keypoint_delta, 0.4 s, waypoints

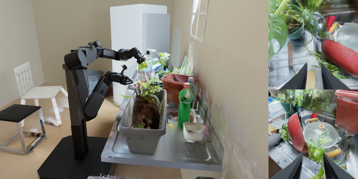R -29 462 1443, 82 39 42, 46 1 -89, 39. L 105 414 1739, 62 78 -7, -15 2 -99, 26. Camera 608, 0 34 94, 100 0 0

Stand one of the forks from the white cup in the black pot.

R490497480509493494505495492 L587528423486512506482511516
